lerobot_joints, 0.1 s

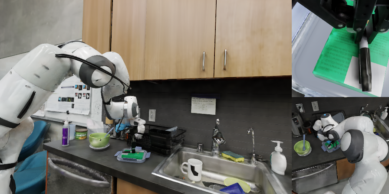R joints 118 -37 -123 -112 -46 128 74, 611 -119 165, 5 -8 -100, -82 -57 1, 11. Camera -177 -547 504, 91 41 0, 41 -91 4
{"j1.pos": 118.4, "j2.pos": -37.0, "j3.pos": -123.2, "j4.pos": -111.7, "j5.pos": -46.0, "j6.pos": 128.5, "j7.pos": 74.4, "grip.pos": 12}

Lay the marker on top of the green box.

{"j1.pos": 118.4, "j2.pos": -37.0, "j3.pos": -123.3, "j4.pos": -112.0, "j5.pos": -46.0, "j6.pos": 129.2, "j7.pos": 74.4, "grip.pos": 0}
